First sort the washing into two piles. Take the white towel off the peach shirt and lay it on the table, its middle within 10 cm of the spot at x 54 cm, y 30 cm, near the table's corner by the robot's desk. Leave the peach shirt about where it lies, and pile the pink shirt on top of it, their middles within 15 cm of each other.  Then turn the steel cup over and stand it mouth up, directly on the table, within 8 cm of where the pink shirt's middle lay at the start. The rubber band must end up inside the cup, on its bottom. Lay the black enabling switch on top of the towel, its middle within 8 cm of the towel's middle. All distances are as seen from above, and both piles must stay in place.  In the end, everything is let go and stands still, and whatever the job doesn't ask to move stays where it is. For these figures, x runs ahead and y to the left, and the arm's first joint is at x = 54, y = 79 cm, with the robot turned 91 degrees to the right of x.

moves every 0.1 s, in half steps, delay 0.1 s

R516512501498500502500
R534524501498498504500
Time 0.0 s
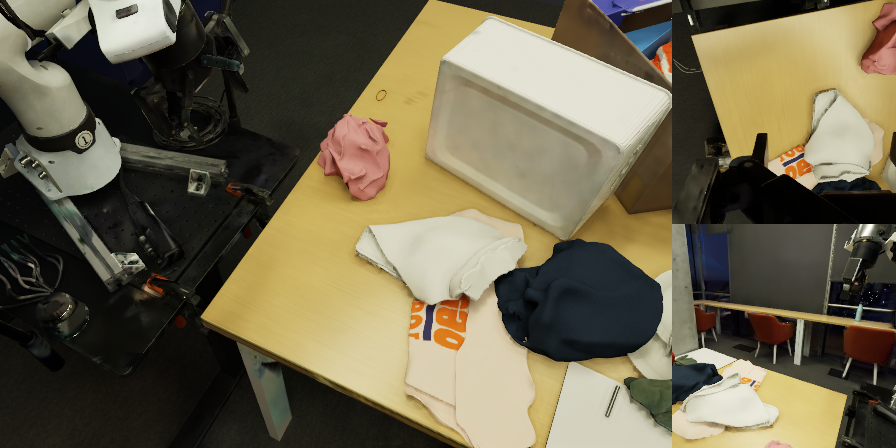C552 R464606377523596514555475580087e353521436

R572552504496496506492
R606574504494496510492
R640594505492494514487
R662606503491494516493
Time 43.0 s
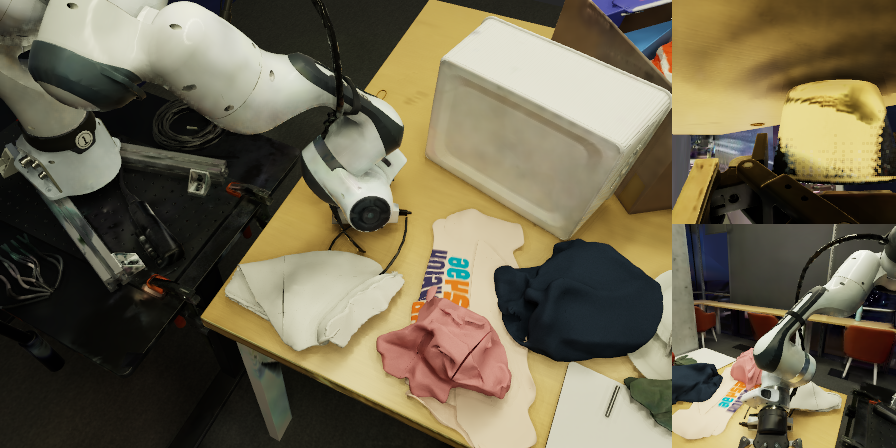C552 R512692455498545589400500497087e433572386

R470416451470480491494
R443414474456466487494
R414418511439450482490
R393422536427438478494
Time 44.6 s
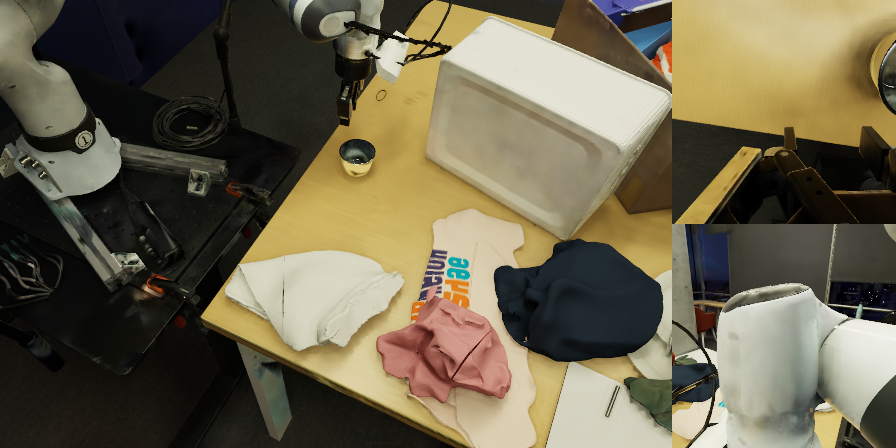C552 R508684472496600501477500403050e429543429

R532508501498492492500
R526504499500496492500
R524504501502496494500
R520506503502496494500
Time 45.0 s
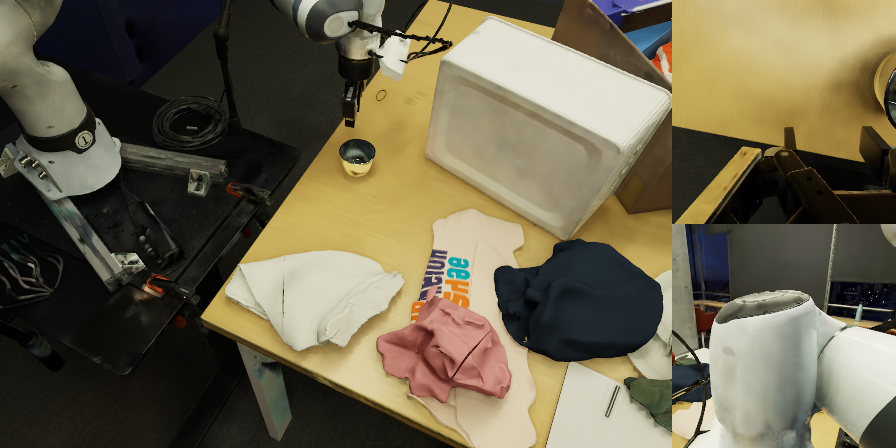C552 R510684471498600500478499402050e430544430

R516506505500496496500
R510506504
R506504504
hold
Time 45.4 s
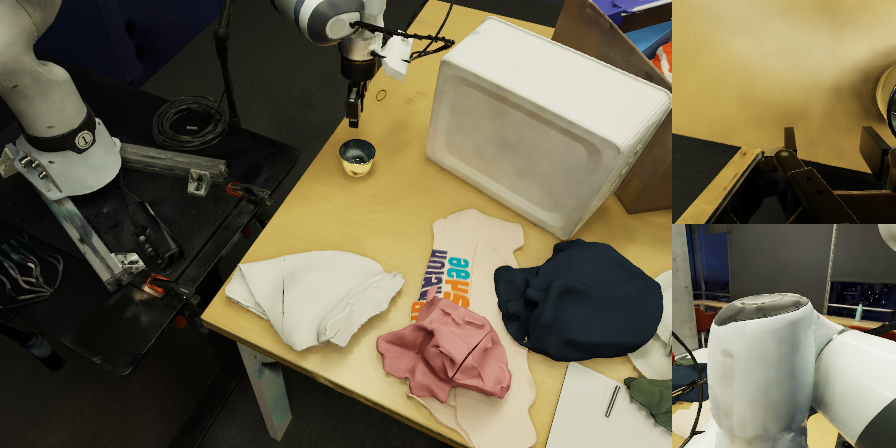C552 R512685472500600500480499402050e431545430

hold
hold
hold
hold
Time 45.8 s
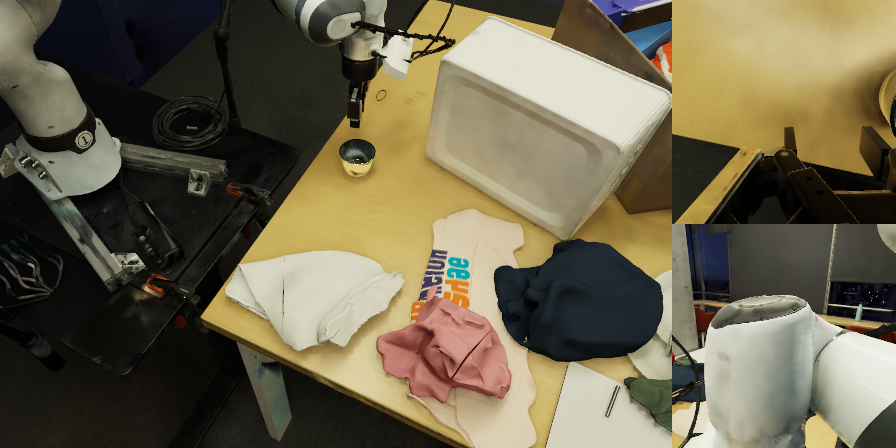C552 R512685472500600499480499402050e432546430

hold
R496502502e502502496
R488516510500504504500e510512490
R479532519498508508500e523528479
R469550535498514512500e537548465
R468560545496522514500e550568450
R476558551498530512500e556584438
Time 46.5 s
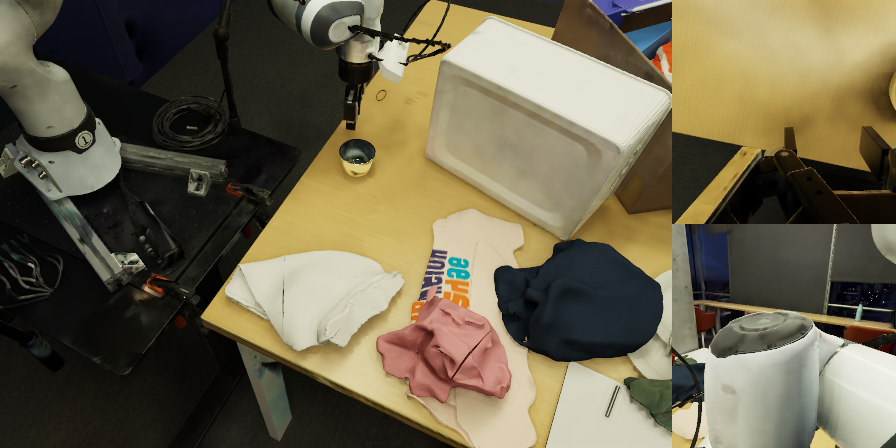C552 R508690475497600497479496402050e435550427

R494548552500536508500e556594428
R514534549502542504500e551600420
R535516541504548498500e543602415
R553502532504550494500e533600417
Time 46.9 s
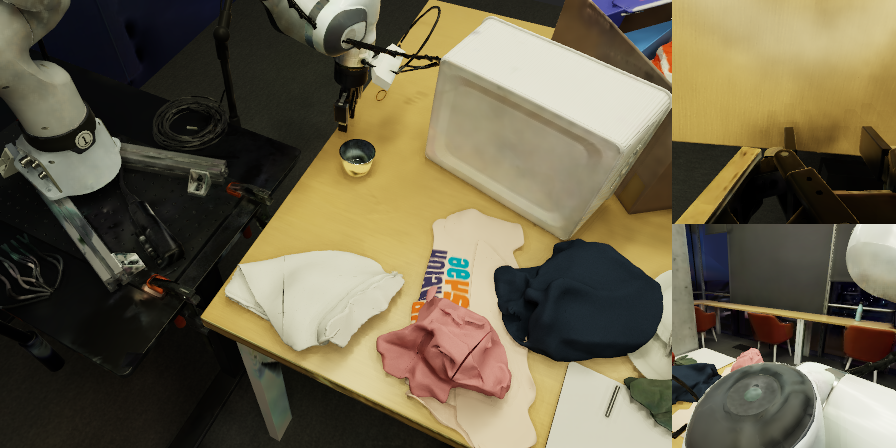C552 R507697482495600496465494407050e441561419

R561490522506550492500e525590423
R558484514506544492500e516576436
R546484510506536494500e510556452
R526486509504524496500e505536470
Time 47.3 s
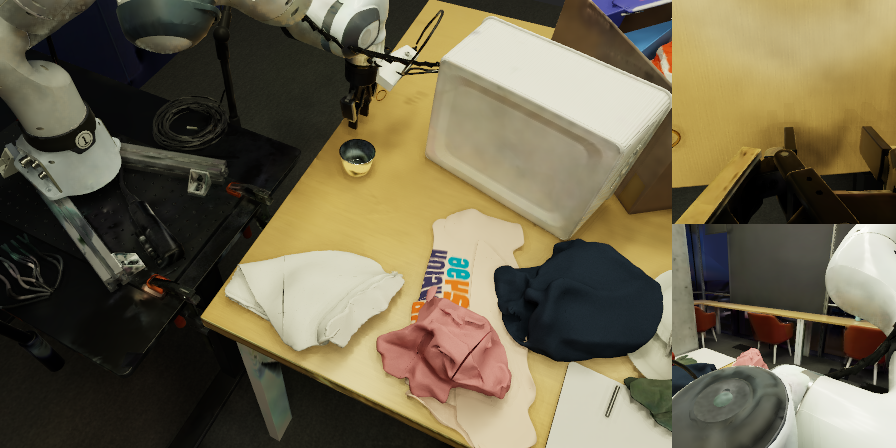C552 R516696484499600499447499415050e444571410

R512488508502516500500
R504488506502510500500
R502486504500508500500
R502486502500508500500
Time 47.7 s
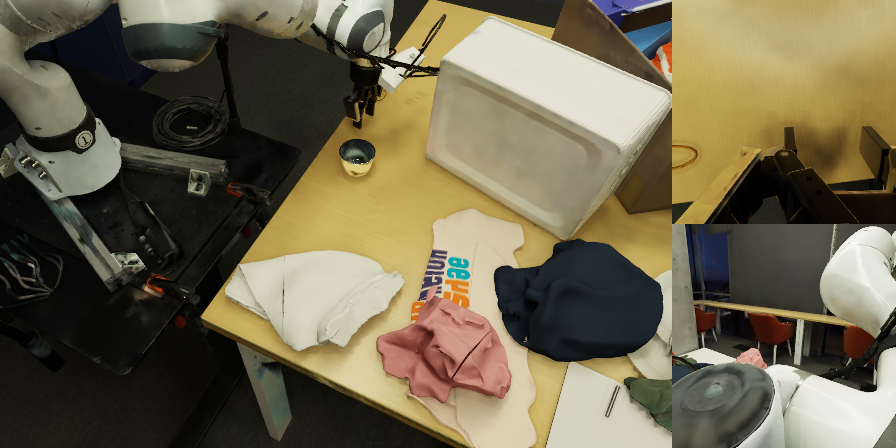C552 R517697484500600500444500417050e445574408

R502486500500508500500
R502488500
R500492500
hold
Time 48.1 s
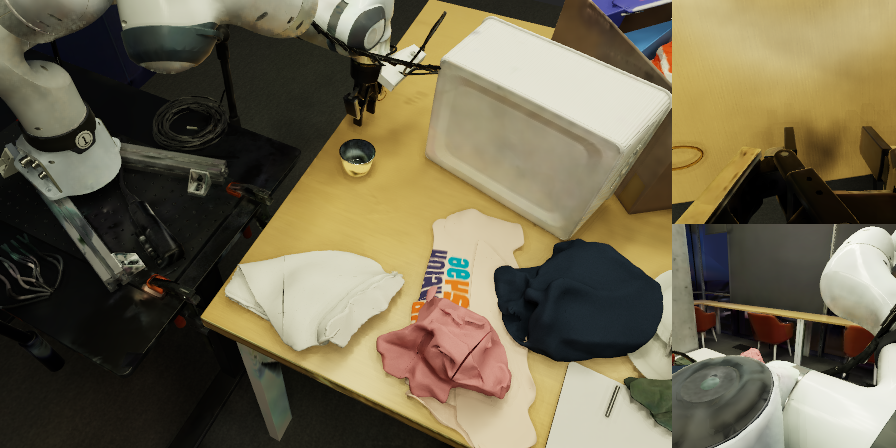C552 R517695484500600500442500419050e445574407

hold
hold
hold
hold
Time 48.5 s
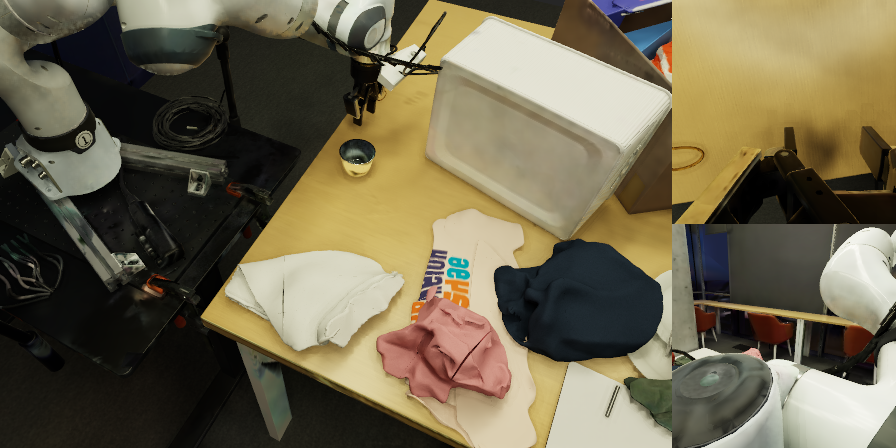C552 R517695485500600501441500419050e445575407

R506500510498510500500
R509502522498520500500
R521502545498540500500
R528504565498556500500
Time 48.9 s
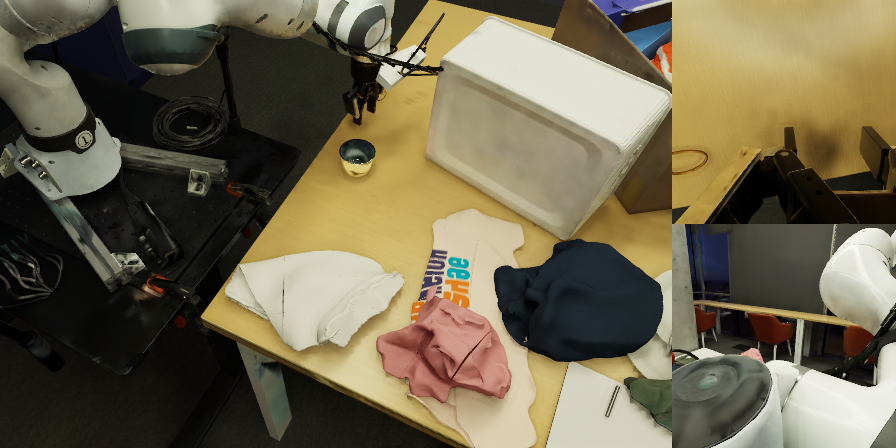C552 R518695486500600501434500425050e446576409

R535508579498568500500
R539510585498574502500
R541512587500580504500
R543512585500582504500
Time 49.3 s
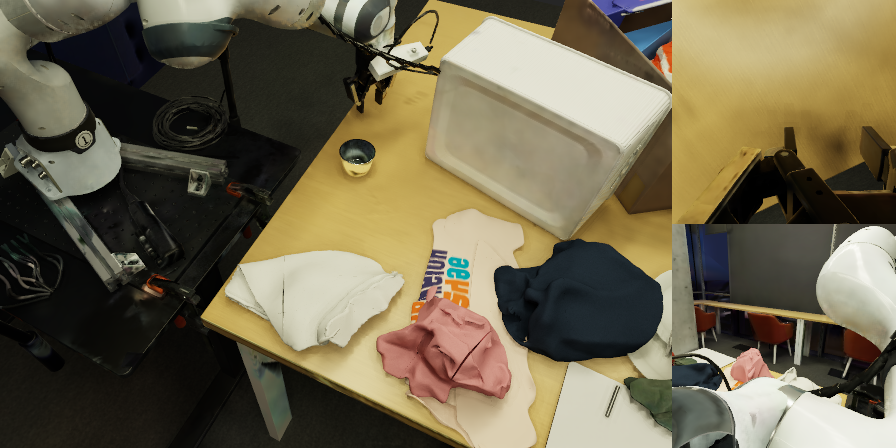C552 R522695498501600500412501452050e448579418

R545512584500582502500
R545510582500580502500
R540508569500566502500
R534506557500554502500
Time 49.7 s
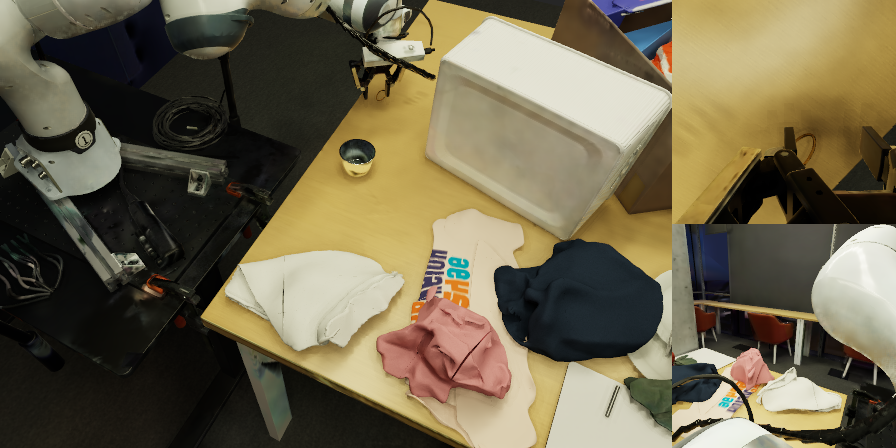C552 R527696510501600500401501489050e451583429

R525504535500534502500
R517502517500520502500
R512500504500510502500
R510500500500506504500
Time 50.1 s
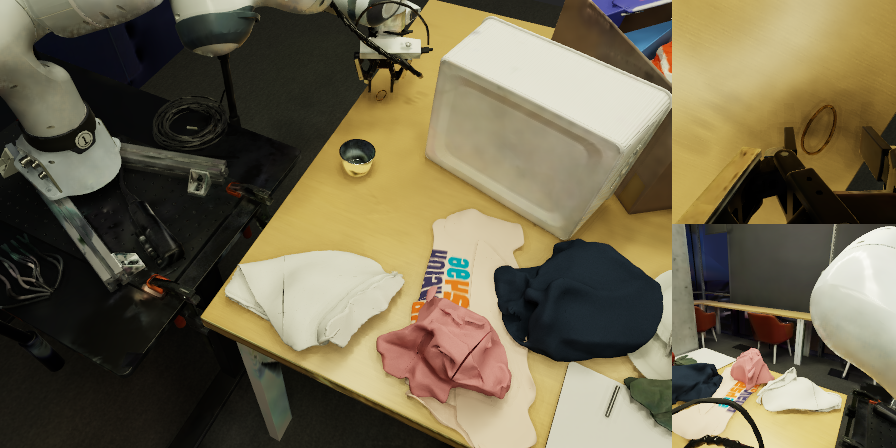C552 R529697514501600500400501503050e451586435

R506498500
R504498504
R504496506
R502496504
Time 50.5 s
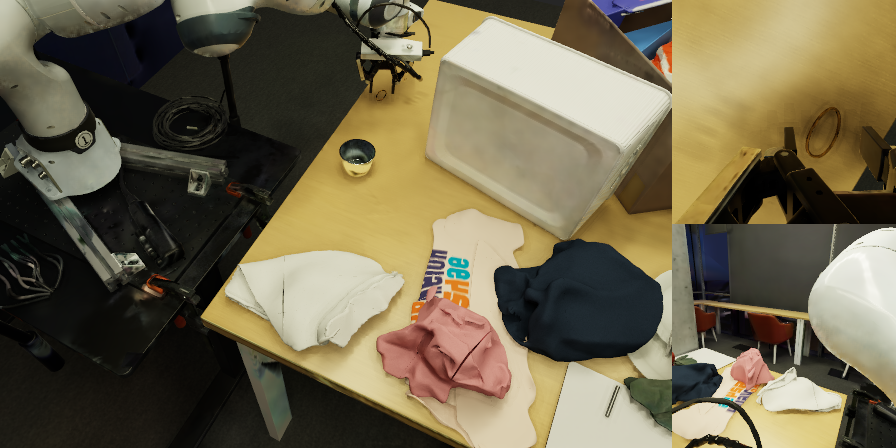C552 R530697514500600500400500506050e451587435

R502496500
R500496496
R500496492
R500496492
